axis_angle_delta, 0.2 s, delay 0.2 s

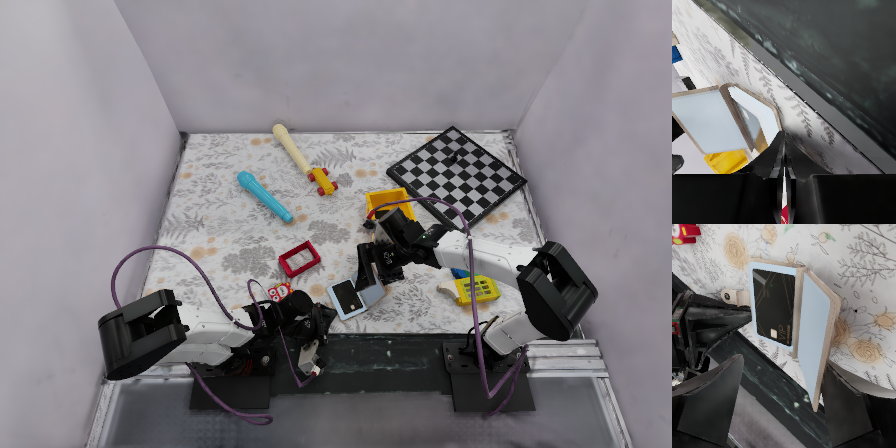R 170 -25 74, 5 60 -80, 35 -76 -54, 65. L 111 63 11, 11 -73 -67, -9 66 -74, 0. Camera -195 54 953, 53 0 -85, -1 -100 -1

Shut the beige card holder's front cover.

right position: -1.6 -1.7 -0.6; rotation: 0.46 0.87 -0.18 9.0; gripper: 6.5
left position: -0.1 0.1 -0.2; rotation: 0.71 0.70 -0.11 0.5
